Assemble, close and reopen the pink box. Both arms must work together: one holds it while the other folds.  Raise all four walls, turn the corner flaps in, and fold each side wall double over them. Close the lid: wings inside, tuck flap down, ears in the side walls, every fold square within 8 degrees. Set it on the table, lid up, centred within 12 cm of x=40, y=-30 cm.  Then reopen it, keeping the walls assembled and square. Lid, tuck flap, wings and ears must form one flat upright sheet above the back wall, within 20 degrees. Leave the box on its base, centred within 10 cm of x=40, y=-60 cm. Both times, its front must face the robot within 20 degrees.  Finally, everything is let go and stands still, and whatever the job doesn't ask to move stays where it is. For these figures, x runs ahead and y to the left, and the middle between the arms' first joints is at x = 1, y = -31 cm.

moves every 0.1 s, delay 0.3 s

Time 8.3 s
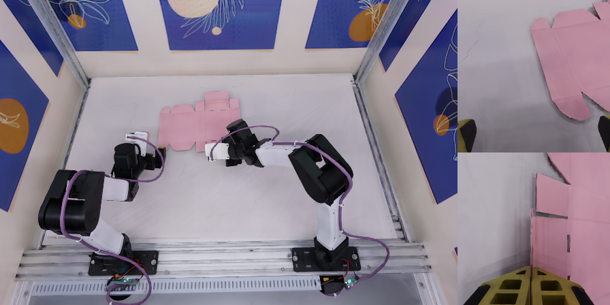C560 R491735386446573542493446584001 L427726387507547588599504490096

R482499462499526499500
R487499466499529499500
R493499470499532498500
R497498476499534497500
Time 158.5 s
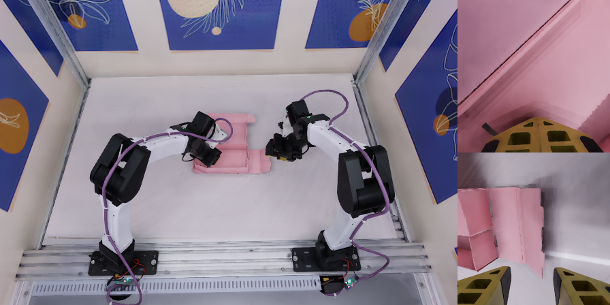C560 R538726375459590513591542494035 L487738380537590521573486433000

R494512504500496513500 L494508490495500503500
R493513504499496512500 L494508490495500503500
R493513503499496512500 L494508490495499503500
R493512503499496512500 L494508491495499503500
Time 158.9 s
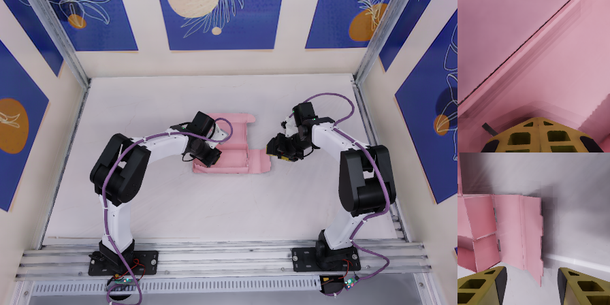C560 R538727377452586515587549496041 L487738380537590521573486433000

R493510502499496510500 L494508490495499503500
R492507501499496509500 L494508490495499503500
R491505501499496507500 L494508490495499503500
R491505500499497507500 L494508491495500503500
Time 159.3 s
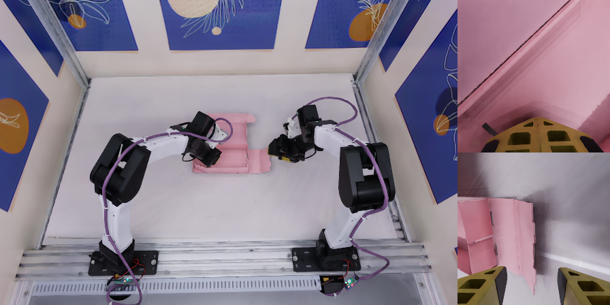C560 R539730378447583515584554496041 L487738380537590521573486433000

R492506500498497506500 L494508490495500503500
R492506499498497506500 L494508490495499503500
R493505499498497505500 L494508490495499503500
R495501500500498504500 L494508491495499503500
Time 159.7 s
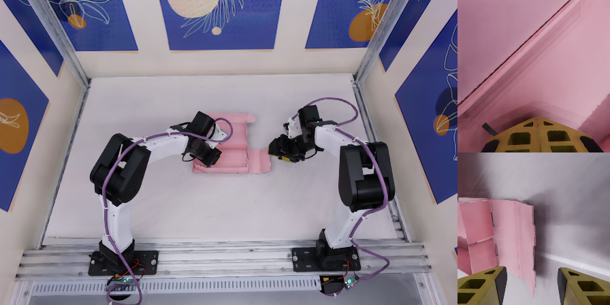C560 R539730378445582515583556498041 L487738380537590521573486433000

R497498501500499503500 L494508490495499503500
R499498501 L494508490495499503500
L494508490495500503500
L494508490495500503500
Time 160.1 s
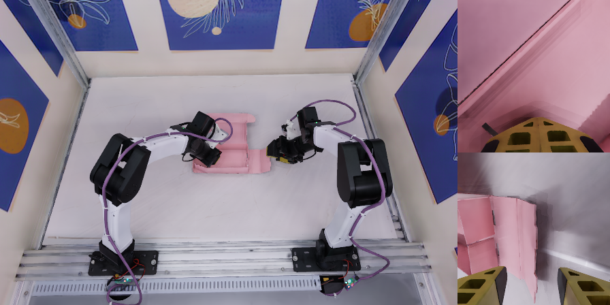C560 R537732378441580512581559498041 L487738380537590521573486433000

L494508490495499503500
L494508490495499503500
R495489497501501493495 L494508490495499503500
R489478494502501486495 L494508490495499503500
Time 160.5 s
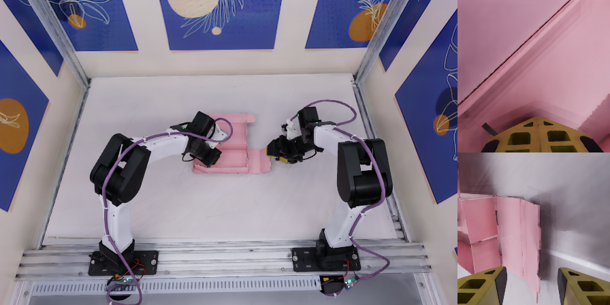C560 R537731378440579512580560499041 L487738380537590521573486433000

R486467491503502480492 L494508490495499503500
R485456491504504477492 L494508490495500503500
R485467492504506474492 L494508490495500503500
R485485490502508471494 L494508490495499503500
R484500487501508469500 L494508490495499503500
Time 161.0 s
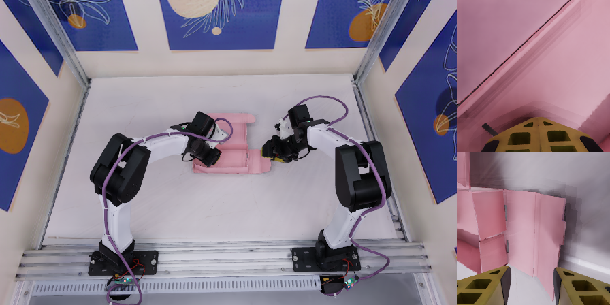C560 R531728376448584512585552503033 L487738380537590521573486433000

R485505489501509467500 L494508490495499503500
R487508492502510466500 L494508490495499503500
R489507494503510467500 L494508490495499503500
R500503496504510474500 L494508490495500503500
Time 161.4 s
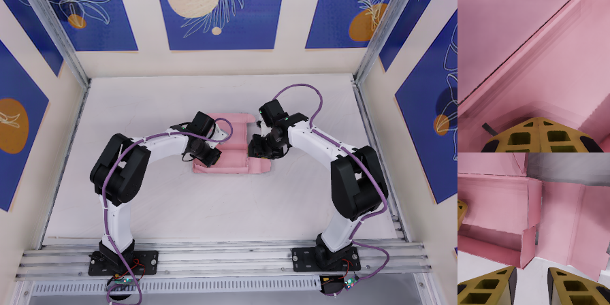C560 R520722373467593515594532507026 L487738380537590521573486433000

R511499499503509481500 L494508491495500503500
R519496501503509487500 L494508490495499503500
R518503505503507490500 L494508490495499503500
R515510506503506492500 L494508490495499503500
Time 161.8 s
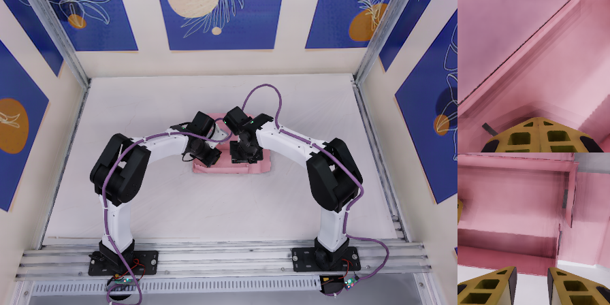C560 R510725370489598517599510507026 L487738380537590521573486433000

R513515506502505493500 L494508490495499503500
R513517506502505493500 L494508490495500503500
R512517506503505494500 L494508490495500503500
R511514507503504495500 L494508490495499503500
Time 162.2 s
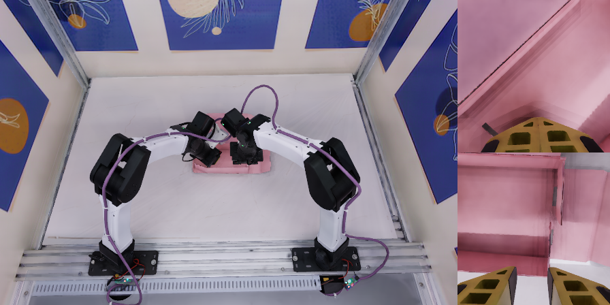C560 R512727370495598517600505504026 L487738380537590521573486433000

R511512507504504495500 L494508490495499503500
R510511508504504495500 L494508490495499503500
R510512506504504495500 L494508490495499503500
R510511505503504495500 L494508491495499503500
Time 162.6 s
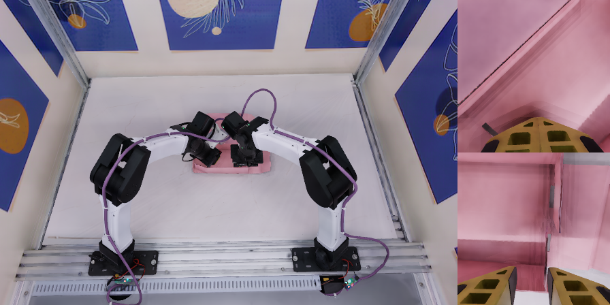C560 R513731370496599516600504503026 L487738380537590521573486433000

R511508505503504494495 L494508490495500503500
R511505505503504495495 L494508490495500503500
R512503505503504495492 L494508490495499503500
R512502505503503495492 L494508490495499503500
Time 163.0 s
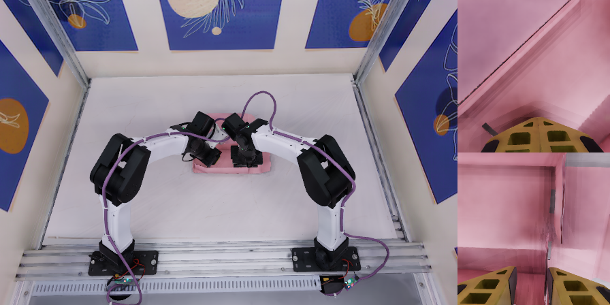C560 R513733371496599516600504503024 L487738380537590521573486433000

R512503503503503495492 L494508490495499503500
R511503503503503495493 L494508491495499503500
R510502502503503495495 L494508490495499503500
R508501502503503495500 L494508490495500503500
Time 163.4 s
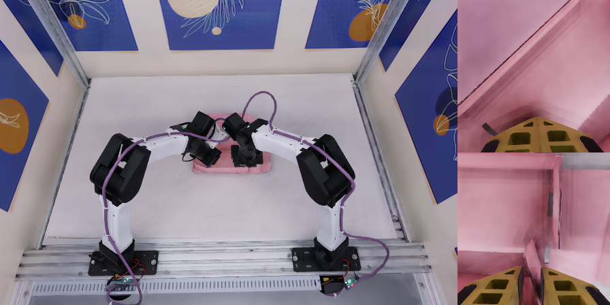C560 R513734372496599516600504502014 L487738380537590521573486433000

R505500502502502497500 L494508490495500503500
R503499501502502498500 L494508490495499503500
R502499500 L494508490495499503500
L494508490495499503500
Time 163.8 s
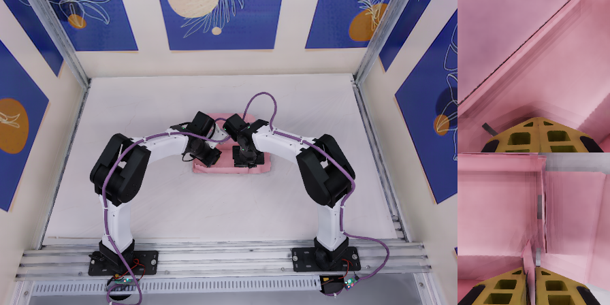C560 R515735372499598518600501501006 L487738380537590521573486433000

L494508490495499503500
L494508490495499503500
L494508490495500503500
L494508490495500503500
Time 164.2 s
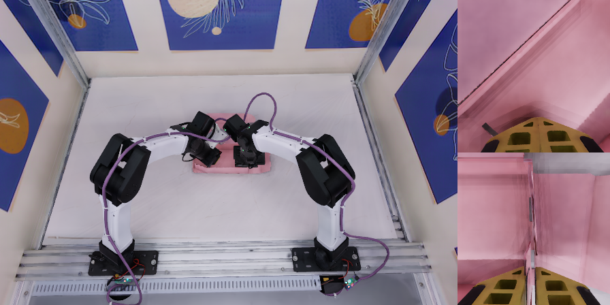C560 R516735372501598519600499499006 L487738380537590521573486433000

L494508490495499503500
L494508490495499503500
L494508490495499503500
L494508490495499503500
R499499500500499500495 L494508491495499503500
R499499500500499500495 L494508490495500503500
L494508490495500503500
L494508491495499503500
L494508490495499503500
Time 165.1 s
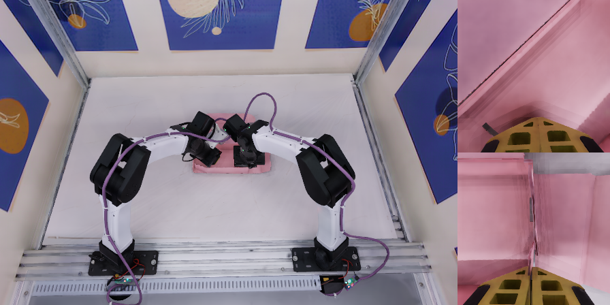C560 R516735373501598519600499499001 L487738380537590521572486433000

R500498500502499500507 L494508491495499503500
R500498499504500500500 L494508490495499503500
R500497499506500500500 L494508490495499503500
R500497499508500500500 L493508490495499503500
R500497499506500500500 L494508490495500503500
R500498500504500500500 L494508490495500503500
L494508491495499503500
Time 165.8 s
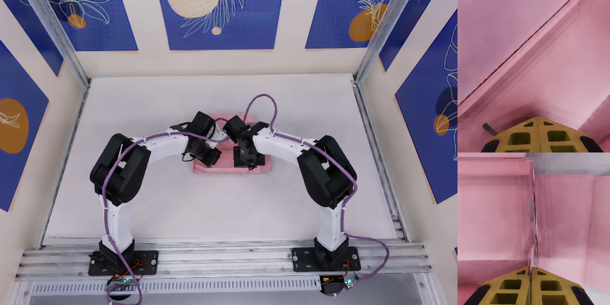C560 R516735372501597522600499500001 L487738380537590521572486433000

L494508490495499503500
R500498500501501500525 L494508490495499503500
R500498500501501500525 L494508490495499503500
R500498500501501500514 L494508491495499503500
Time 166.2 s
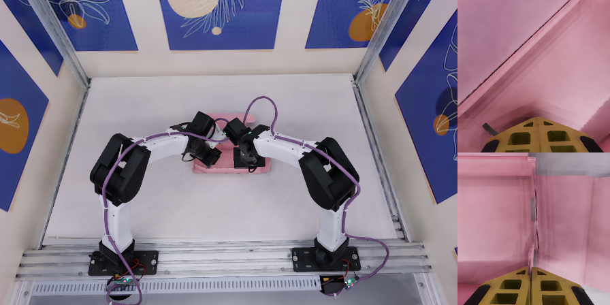C560 R516735372501597525600499500001 L487738380537590521572486433000

L494508490495500503500
L494508490495500503500
L494508490495499503500
L494508491495499503500
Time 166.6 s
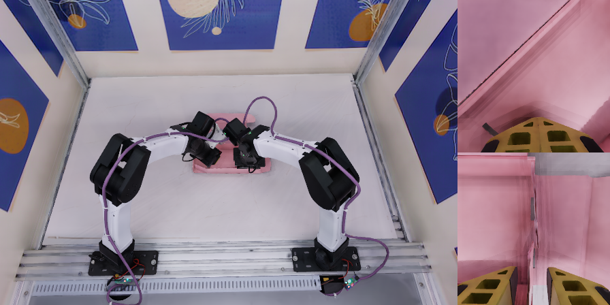C560 R516734372501597526600499500024 L487738380537590521572486433000

L493508490495499503500
L494508491495499503500
L494508490495499503500
L494508490495499503500
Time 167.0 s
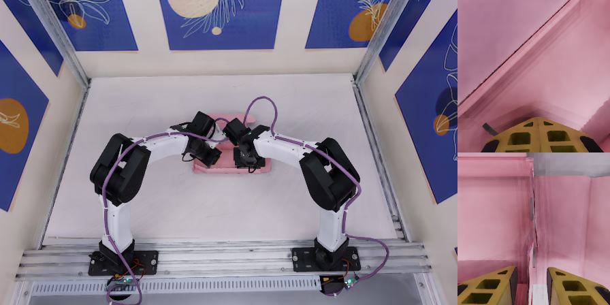C560 R516734372501596526600499499024 L487738380537590521572486433000

L494508490495499503500
L494508490495500503500
L494508490495500503500
L494508490495499503500
L494508491495499503500
L493508490495499503500
L494508490495499503500
L494508490495499503500
R500480494 L494508490495499503500
R500460488 L493508490495500503500
R500462489 L493508490495500503500
R501472493 L494508490495499503500
R513489499496500504500 L494508490495499503500
R523498502492500508500 L494508490495499503500
R528497504491499514506 L494508491495499503500
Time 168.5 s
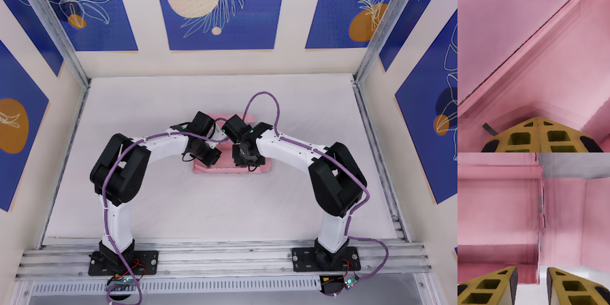C560 R514725371498596529600502500024 L487738380537590521572486433000

R529497505490497518506 L494508490495499503500
R521497504491494521506 L493508490495499503500
R515497505491492523500 L494508491495500503500
R512497505492491524505 L494508490495500503500
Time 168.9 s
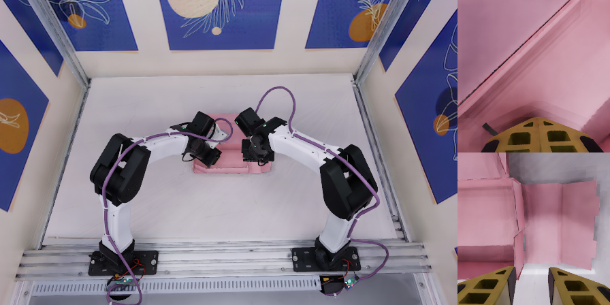C560 R523723373493596526600509495028 L487738380537590521572486433000

R512496505493490525500 L494508490495499503500
R508505504496491526505 L494508490495499503500
R504514503498491526500 L494508490495499503500
R501522502499491526505 L494508491495499503500
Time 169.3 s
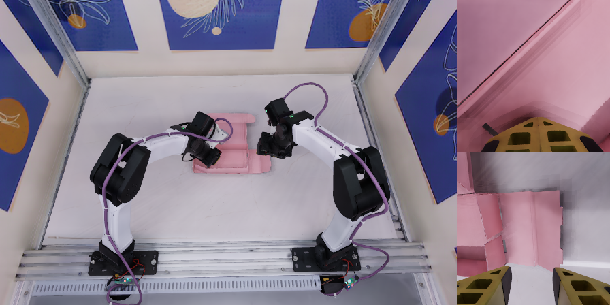C560 R532722376476595518596526493034 L487738380537590521572486433000

R499523506501492527500 L493508490495499503500
R492526507502493521500 L494508490495499503500
R485528504501493515500 L494508490495500503500
R483518503502494511500 L494508490495500503500
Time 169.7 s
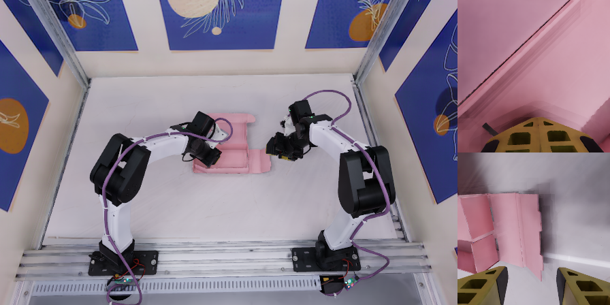C560 R539726377457589514589545493040 L487738380537590521572486433000

R485509503502494509500 L494508490495499503500
R483504502501495507500 L494508490495499503500
R478504500500496506500 L494508491495499503500
R475505498499496506500 L494508490495499503500
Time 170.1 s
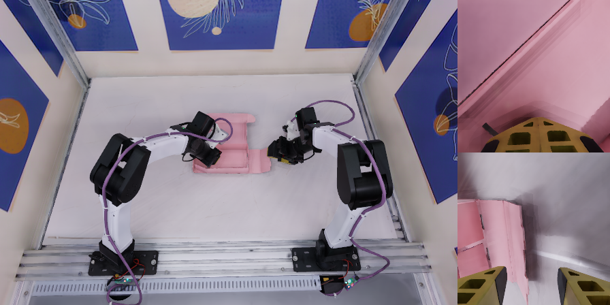C560 R539733378448584515584553495041 L487738380537590521572486433000

R476506498498497506500 L494508490495499503500
R482507498497499505500 L494508491495499503500
R487506498496499509495 L494508490495500503500
R489505498496499512495 L494508490495500503500
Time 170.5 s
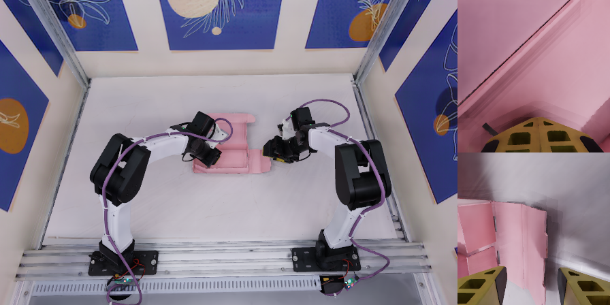C560 R534732379446583516584555500041 L487738380537590521572486433000

R493508497496499513494 L493508490495499503500
R495511496496498514494 L494508490495499503500
R498510498496499511494 L494508490495499503500
R499510499496498511494 L494508490495499503500
